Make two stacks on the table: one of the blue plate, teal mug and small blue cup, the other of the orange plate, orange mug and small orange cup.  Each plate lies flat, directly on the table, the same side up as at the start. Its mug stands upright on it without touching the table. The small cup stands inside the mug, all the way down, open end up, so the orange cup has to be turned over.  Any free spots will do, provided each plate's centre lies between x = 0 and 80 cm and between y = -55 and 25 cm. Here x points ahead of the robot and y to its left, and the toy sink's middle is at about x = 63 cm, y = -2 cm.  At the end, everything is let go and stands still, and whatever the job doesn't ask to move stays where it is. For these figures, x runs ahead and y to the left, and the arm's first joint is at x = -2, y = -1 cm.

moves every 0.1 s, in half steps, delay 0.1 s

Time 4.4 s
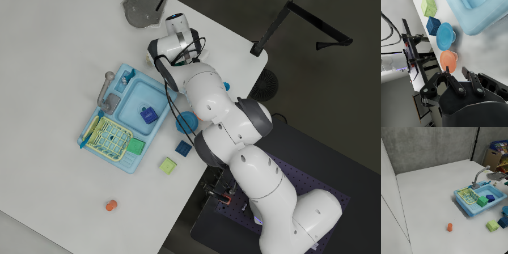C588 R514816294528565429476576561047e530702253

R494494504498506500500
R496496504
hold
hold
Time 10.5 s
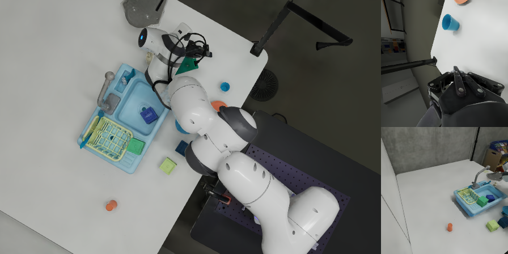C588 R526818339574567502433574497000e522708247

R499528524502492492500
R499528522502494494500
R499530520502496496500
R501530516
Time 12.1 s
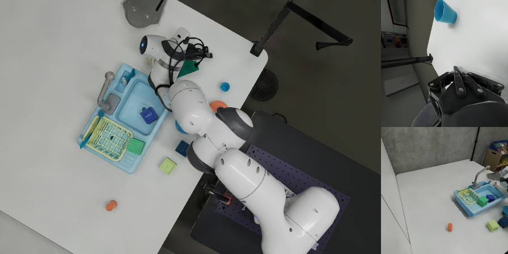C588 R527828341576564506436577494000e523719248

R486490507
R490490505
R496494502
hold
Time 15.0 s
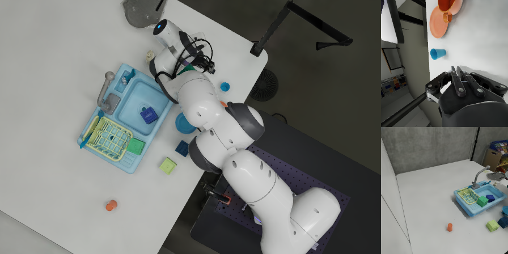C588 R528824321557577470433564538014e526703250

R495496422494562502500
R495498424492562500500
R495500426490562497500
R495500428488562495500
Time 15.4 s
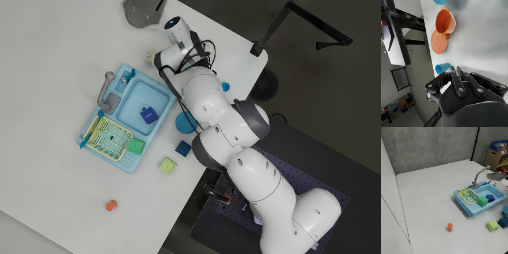C588 R528825310545575453446566553014e529701251

R493498447490546497500
R493498455490540495500
R491498459490538493500
R491498459490536493500
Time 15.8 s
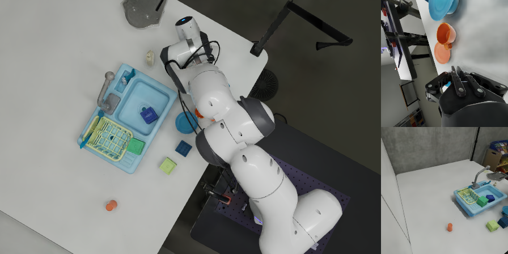C588 R529825302536572440460570560014e531701253

R490500469492530496500
R494504476492526496500
R493506478494524496500
R493508480492524494500
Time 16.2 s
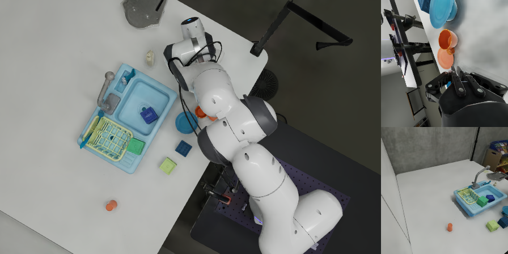C588 R529825297530568433469573561014e533701254

R493510480492524494500
R493510482492522494500
R493512486494520496500
R493510492496516496500
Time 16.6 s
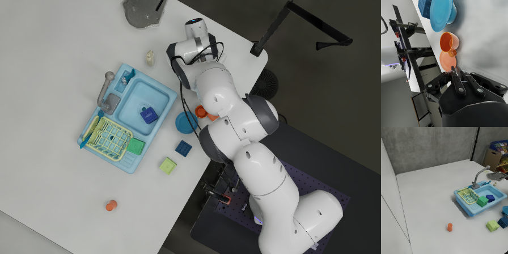C588 R530826294526565429476576561014e534701255

R492508498496512498500
R490506499498510498500
R490506501498508498500
R490506501498508500500
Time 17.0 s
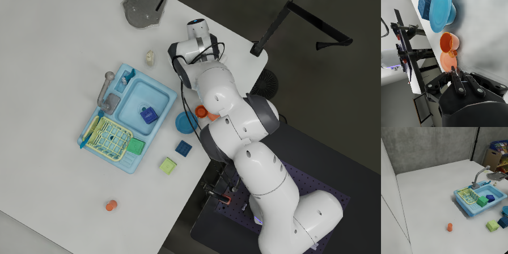C588 R530826293525565428479576561014e534702256

R490506501498508500500
R492506503498506500500
R496506508
R496504508
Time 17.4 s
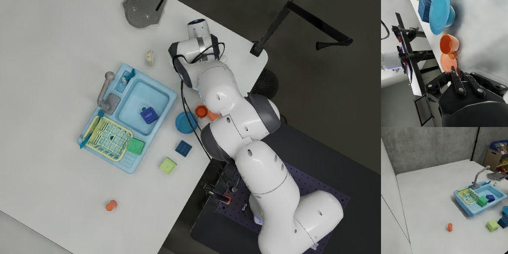C588 R529826292523564427481577561014e535702256

R498504506
R498504502
hold
hold
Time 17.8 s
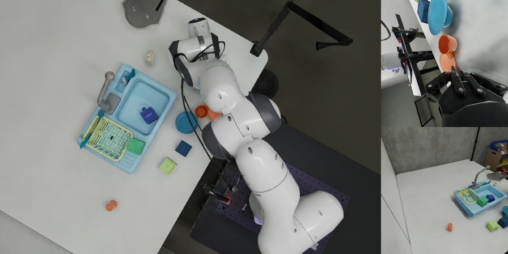C588 R529827293523564426481577561014e536704257

hold
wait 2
R504498496502500500505
R506500492502500500505
R509504489502500500505
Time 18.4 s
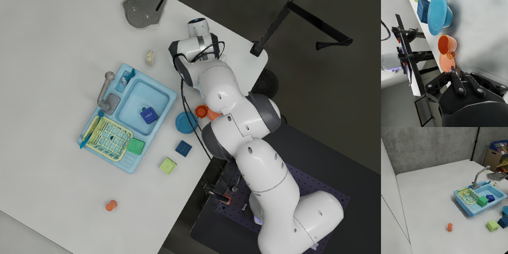C588 R529827293523564426481577561017e536704257

R509506485
R509508483
R509510483
R507512484
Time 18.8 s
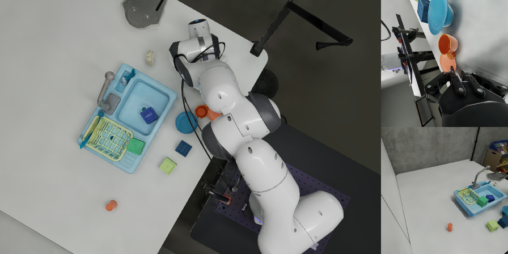C588 R530828292523563426482578560020e536704257

R505510484
R505510486
R503508486
R503508488
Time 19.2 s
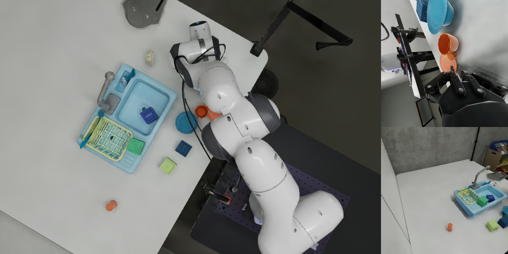C588 R530829290523563425482578560020e536704257

R505506488
R505506488
R500500500500500500500
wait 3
R500500496
R502500492
R503500490
R505500486
R505500486
R505500486
R505500488
R505500488
R505500488
R505500488
R503500488
R503500488
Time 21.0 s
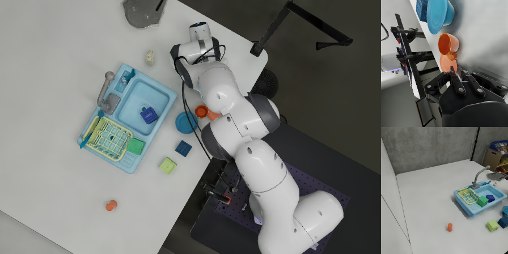C588 R530829289523562425482578560020e535704257

R503500490
R502500494
hold
hold
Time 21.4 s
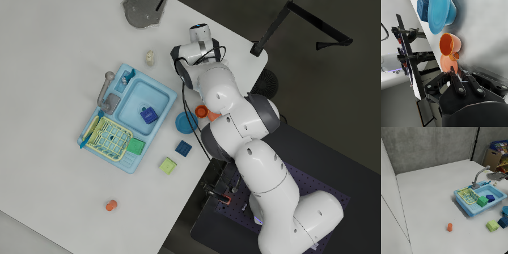C588 R531829288523562425483579559019e535703256

R500500506
R500500506
R500500506
R500500506
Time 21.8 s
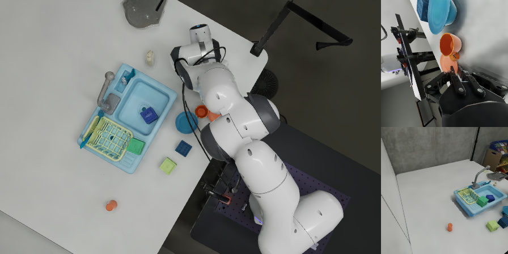C588 R531829287523562425483578560019e535702256

R500500506
hold
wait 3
R500494504508500502500
R500490508516500505500
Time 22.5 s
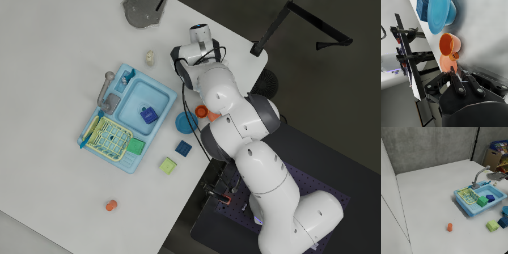C588 R531829288523563426482578560019e535701256

R500488506528500508500
R500486502537500510500
R502486492543500513500
R505486482547500513500
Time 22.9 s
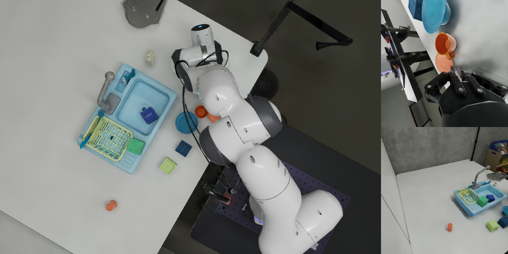C588 R530830292520574436479567571019e534693253

R508488474547500515494
R510488471545500515494
R510486471529500510495
R510482473514500505500
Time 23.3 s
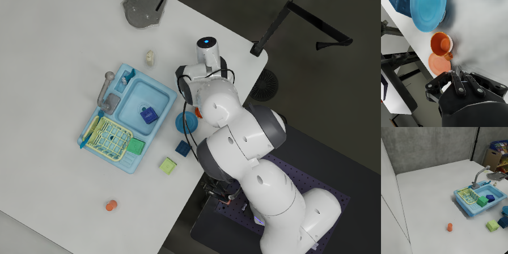C588 R530831292514589457474545585013e532679246

R505482480
R501486490
R498490496
R498492496
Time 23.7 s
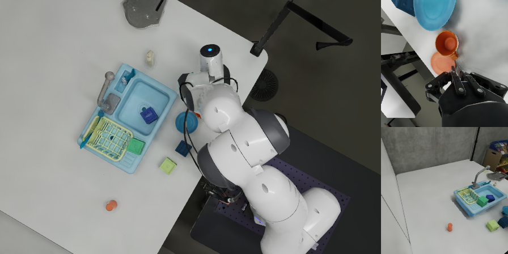C588 R531829290513591461474541587014e532675243

R498494498
R498496498
hold
hold
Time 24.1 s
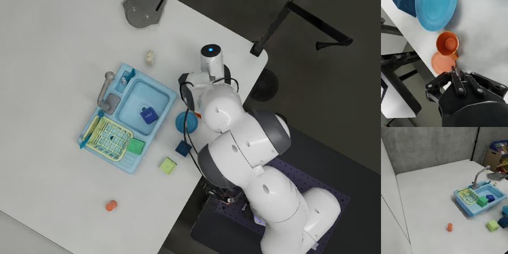C588 R531829289512591461473541587014e532674243

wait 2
R500502494
R500506492
R500508492
R500510494
R500512496
R500514498
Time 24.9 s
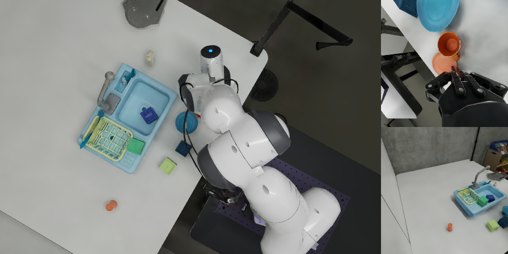C588 R531829288512591461474541587014e532674243

R500514500
R500516500
R500518500
R500518500
R500520500
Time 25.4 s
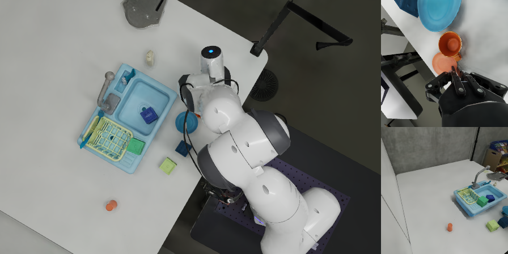C588 R531829287512591460474542587014e532674243

R500522502
R498522502
R498524502
R498524504504500500487
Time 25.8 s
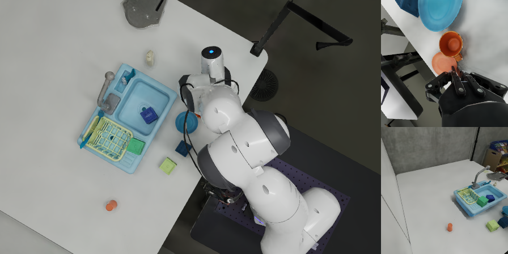C588 R531829287512591460474542587014e532674243

R498522504504500500487
R498522504504500500489
R498522504
R496520504
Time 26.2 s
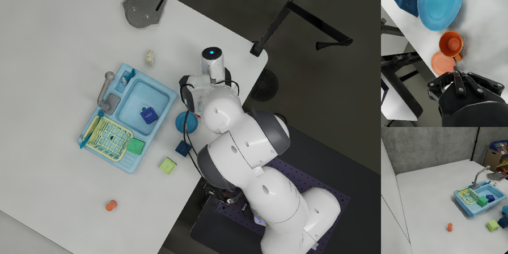C588 R531830287512591460474542587000e532674243

R498518504
R498514502
R498508504
R498504506
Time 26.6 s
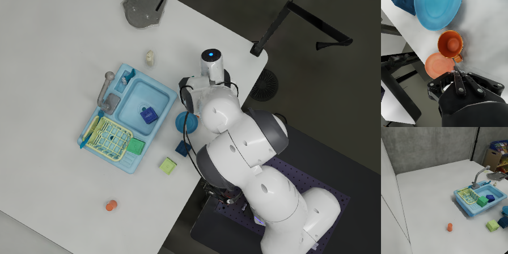C588 R531832287512591462474540588000e531675243

R498504506
R498504506
R498500504496500500500
R500500500500500500500
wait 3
R500494500
R500486500
R500476496494500498500
R502468494488500497500
R503462490480500495515
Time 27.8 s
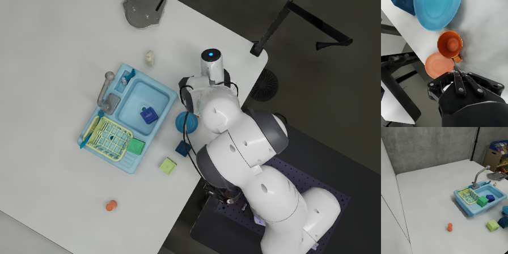C588 R531832287512591461474541587000e531675243

R505456488474500492515
R511464491471500488532
R516476495471500486522
R518486499479500487519
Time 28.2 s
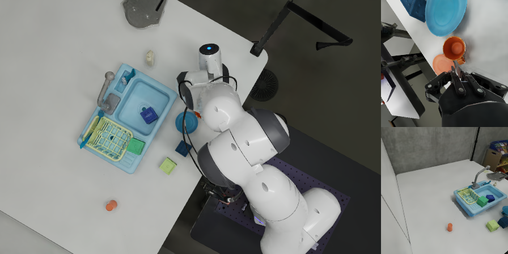C588 R529828284512586451474550582018e532676244

R518494503487498489513
R516494503493498490500
R514488501495498490500
R512484501495498492500
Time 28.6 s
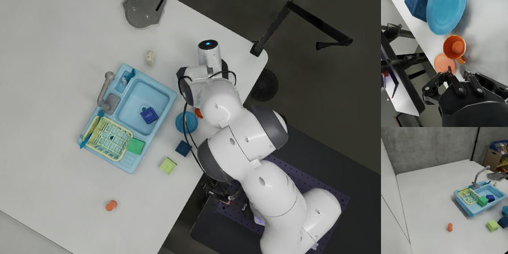C588 R530829284514584447474555580035e532679246

R512482501495500492500
R510484503496500494500
R508488504
R506494502
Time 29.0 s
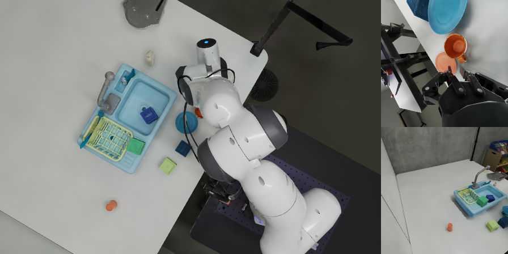C588 R531827284516582445475557578035e532679246

R502496500
R500500498
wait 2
R502502492
R503506488
R505506486
R505510482
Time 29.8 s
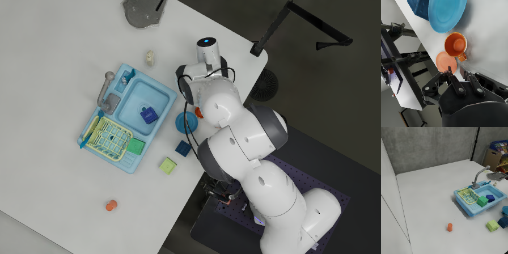C588 R532827284517582445476558578035e532679246

R505514480
R503514482
R501516484
R499516488
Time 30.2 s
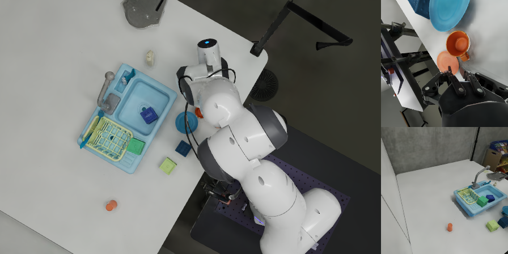C588 R533827283518581444477559577035e532679246

R497516488
R497516490
R497516490
R497516490
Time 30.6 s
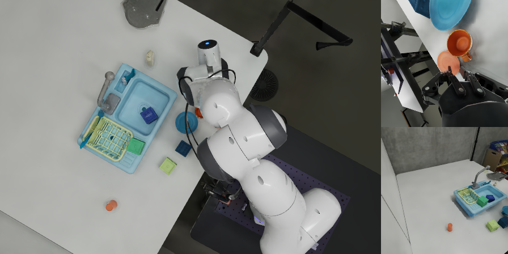C588 R533828282518580443477560577035e532680246

R495516492
R495516492
R495518492506500502500
R495518490506500502500
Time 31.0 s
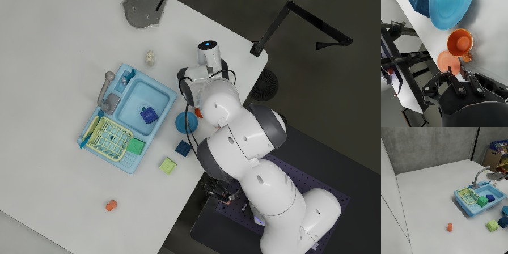C588 R534829281518580443477560577035e532680246

R495518490
R500500500500500500500
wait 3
R500500496
R502500494
R503500490
R503500488
R503500488
R503500488
R503500488
R503500488
R503500488
R503500488
R503500490
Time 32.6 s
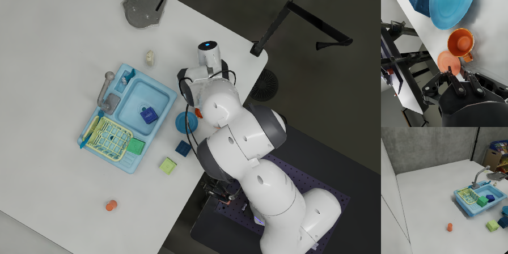C588 R534829281518580443477560577035e532680246

R500500496
hold
hold
hold
R498500502502500502466
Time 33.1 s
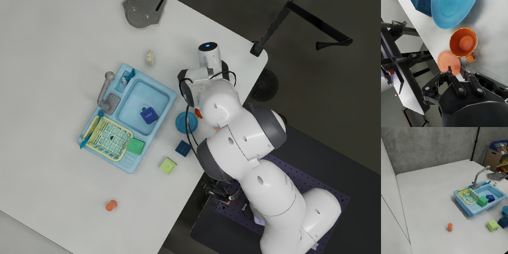C588 R535829279519580442477561576034e532680246

R498500502502500502466
R498500504502500502468
R496500506502500502478
R494498506502500502487
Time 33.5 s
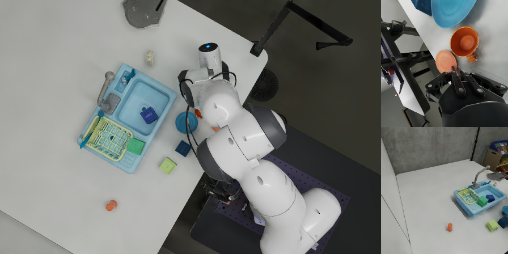C588 R535829279519580443478560576008e531680246

R494498506
R496496504
R496498502
hold
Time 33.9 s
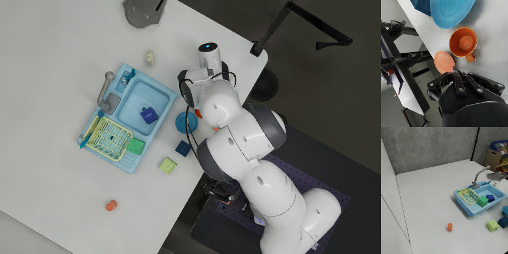C588 R535829280519580443477560577002e531679246

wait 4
R500494498498500500498
R502486496494500498498
R502476492488500497498
R503466490480500495498
R504458494476500493498
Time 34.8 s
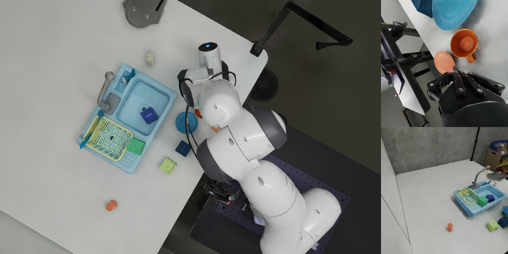C588 R534828278518579441477561576002e532679246

R506456502475498490498
R509460509475498488498
R513466511477498487498
R517478513481498487498
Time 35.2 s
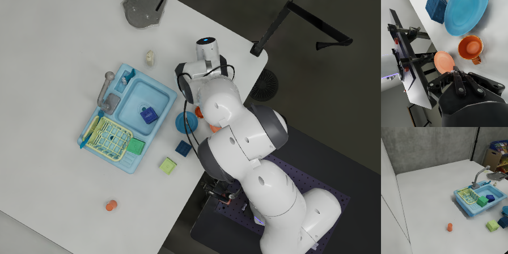C588 R533821276519572433478570568002e532679247

R517490513485498487498
R517500513491498487498
R515504511493498488498
R515506511495498488498
